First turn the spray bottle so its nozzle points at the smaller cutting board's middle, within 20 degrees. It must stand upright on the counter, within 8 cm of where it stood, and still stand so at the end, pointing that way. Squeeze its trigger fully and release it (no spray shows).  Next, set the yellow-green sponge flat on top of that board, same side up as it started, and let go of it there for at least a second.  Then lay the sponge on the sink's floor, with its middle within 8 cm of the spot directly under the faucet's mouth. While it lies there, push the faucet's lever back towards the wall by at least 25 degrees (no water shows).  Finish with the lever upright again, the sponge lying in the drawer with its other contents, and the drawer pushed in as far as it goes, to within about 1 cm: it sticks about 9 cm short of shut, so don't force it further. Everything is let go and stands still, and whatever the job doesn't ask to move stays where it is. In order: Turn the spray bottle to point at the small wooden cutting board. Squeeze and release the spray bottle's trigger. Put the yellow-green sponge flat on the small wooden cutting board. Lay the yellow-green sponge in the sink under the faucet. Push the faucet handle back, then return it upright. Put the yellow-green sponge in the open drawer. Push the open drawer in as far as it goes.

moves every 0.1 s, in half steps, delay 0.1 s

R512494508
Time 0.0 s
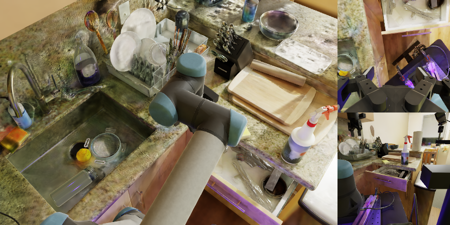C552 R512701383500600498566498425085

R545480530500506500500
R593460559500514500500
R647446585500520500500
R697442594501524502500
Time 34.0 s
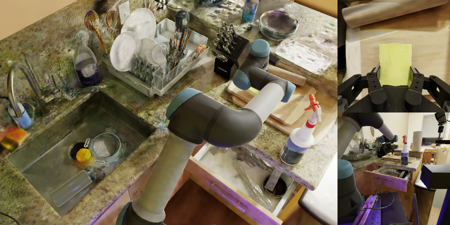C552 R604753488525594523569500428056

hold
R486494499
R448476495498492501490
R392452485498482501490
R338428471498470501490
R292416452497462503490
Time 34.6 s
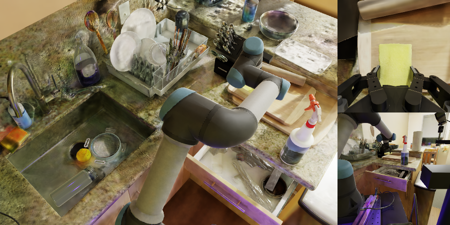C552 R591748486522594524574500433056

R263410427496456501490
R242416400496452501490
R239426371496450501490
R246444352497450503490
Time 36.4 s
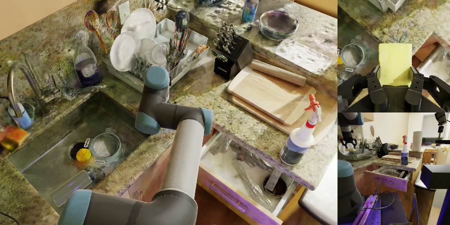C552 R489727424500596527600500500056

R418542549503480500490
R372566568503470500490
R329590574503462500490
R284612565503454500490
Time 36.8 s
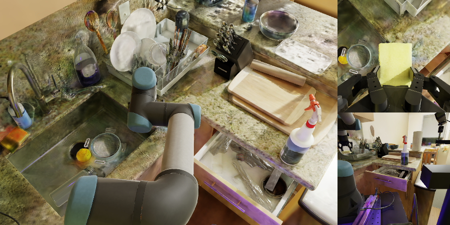C552 R472736432496596528599500514056

R247636544504450502490
R224654511504448502490
R319604498504466502490
R315610472504466502490
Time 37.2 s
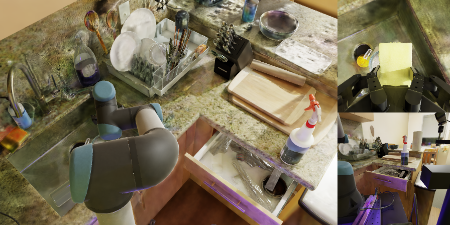C552 R428760438487595527590500543056

R300628445504464502490
R322616447501468502490
R342610430501470502490
R346612413503470503490
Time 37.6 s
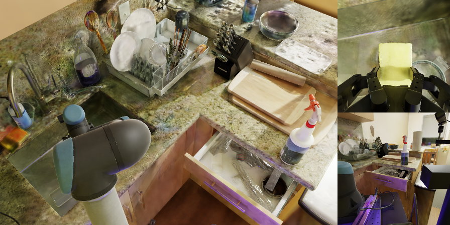C552 R397780430481595525580500560056

R313642381504462502490
R366608399501472502490
R420568434501482502490
R465530472501494502490
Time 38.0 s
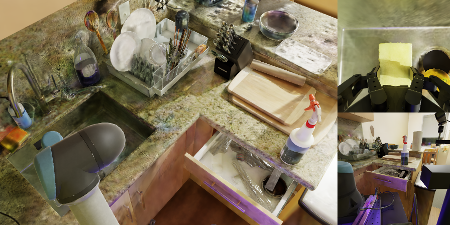C552 R370801411475594522567500574056

R490508495
hold
hold
hold
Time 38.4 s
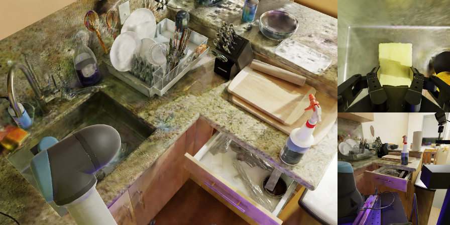C552 R367803409474594522566500575056

hold
R497506503
R495512504
R495518504
R495518504
R495516504
R495512504
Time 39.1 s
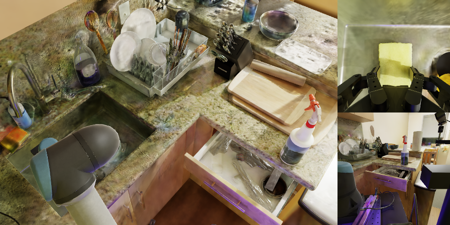C552 R367806410474594522566500575056

R497510503
R497506503
R497504503500500500529
R498502501500500500529
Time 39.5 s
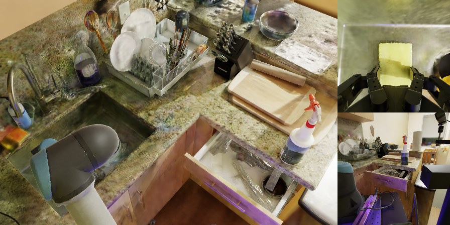C552 R366808410474594522566500575056

R500502500500500500529
R500502500500500500522
R505494496499500498511
R511486491
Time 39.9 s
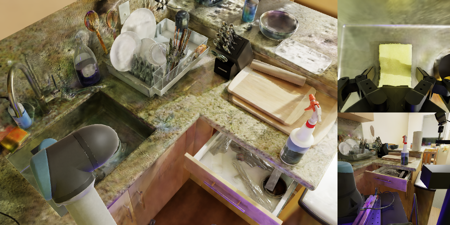C552 R366808410474594522566500575085

R514478488
R515476490
R515476490
R515474490
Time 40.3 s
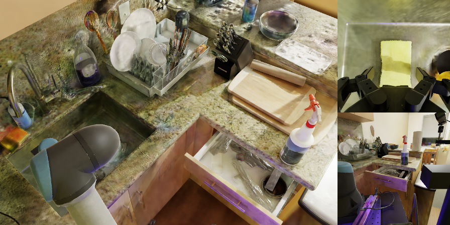C552 R368805408475594522566500575085

R515474490
R516474491
R513482494
R507490496
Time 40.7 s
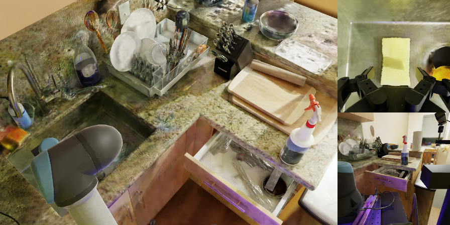C552 R370802406475594522566500575085

R503494500
R501496502
R501496502
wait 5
R496486522504500507500
R480448581512504524500
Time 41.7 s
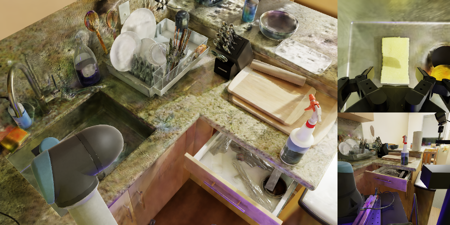C552 R371801407474594522566500575085

R467390661524506546500
R470332726537506561500
R497290754547502567500
R508358665535500544500
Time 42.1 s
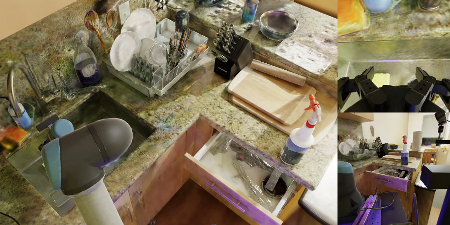C552 R366779436450578537567507574085

R531352650538498538500
R549344640543498534500
R570312658552496539500
R553380595537496524500
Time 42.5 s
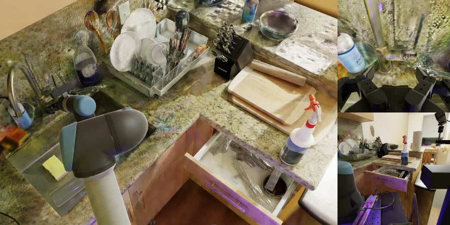C552 R373747466432549554564504576085

R525450542516498510500
R505492512
R500506503
hold
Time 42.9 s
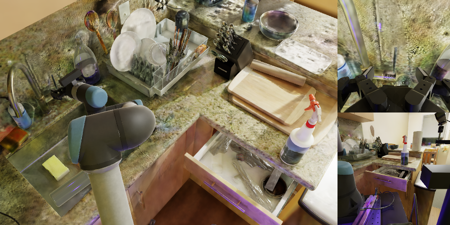C552 R378736474428538559563500577085

hold
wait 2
R491502508500500500484
R483504514500500500484
R474506519500500500471
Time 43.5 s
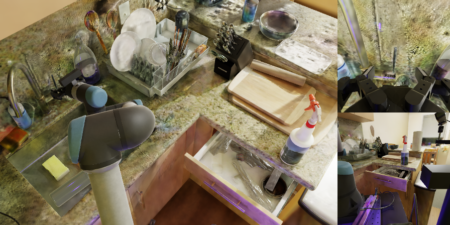C552 R377737475428538559563500577076

R473508518500500500484
R473510518500500500474
R476512518498500501487
R477512517498500501476
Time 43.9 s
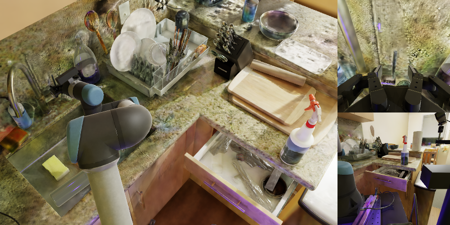C552 R373738479428537559563500577048

R478512514500500500487
R482510510499500498489
R487508506499500498495
R491506505
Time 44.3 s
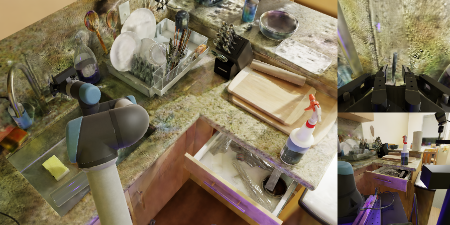C552 R370739481428538559564500577030

R493504501500500500488
R496504501500500500492
R496504498500500500475
R497504500500500500483
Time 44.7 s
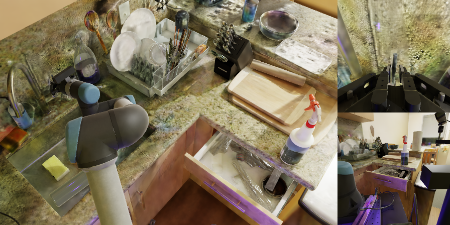C552 R369740482429538559564500577017

R496502498500500500484
R498502501500500500491
R495502507489500491491
R492502509482500482491
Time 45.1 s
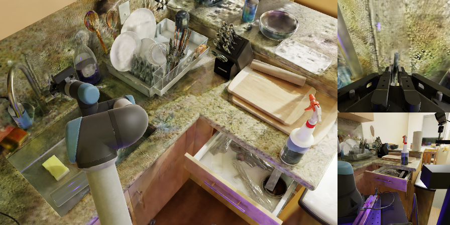C552 R368740482428538558563500577009

R492504509480500480491
R492504509484500482491
R492504509484500482491
R494506508484500482491
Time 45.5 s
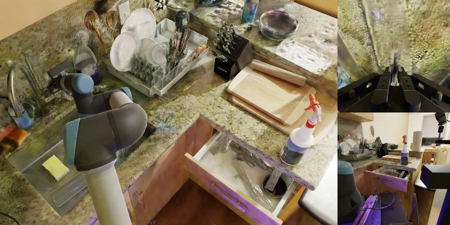C552 R367740483433552553563502578009

R495504507484500485491
R497504505487500488491
R497506505488500486491
R498504504490500488491
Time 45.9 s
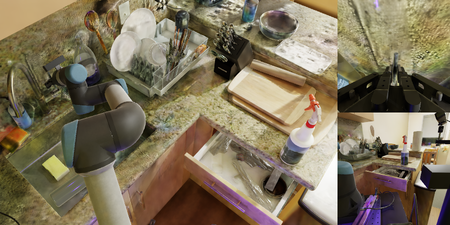C552 R365741485438562548563503577009

R498504504490502488491
R498504504491502489491
R498504504492500491491
R498504504493500492491
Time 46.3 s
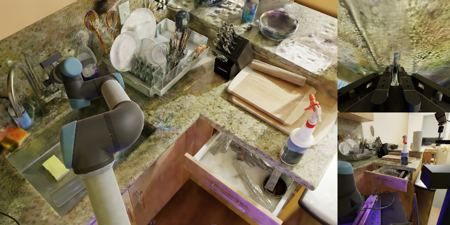C552 R364741485443569544564504577009

R498504504495500494491
R498504504495500494491
R498504504493500492491
R498506504492500491491
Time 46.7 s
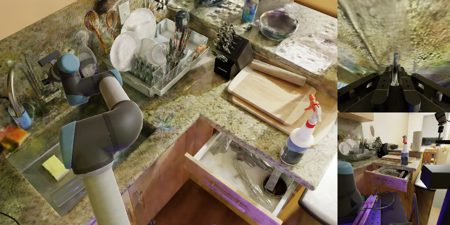C552 R364741486445573541564504577009

R500506503493500492491
R500506503493500492491
R498506504493500492491
R498506504492500491491
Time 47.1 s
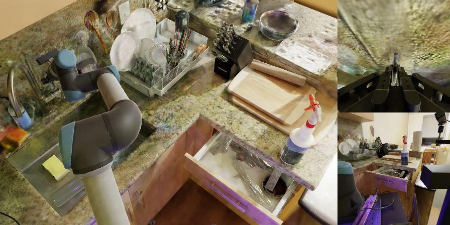C552 R363742486449577538564505577009

R498506504493500492491
R500504503496500495491
R501504502
R503504500
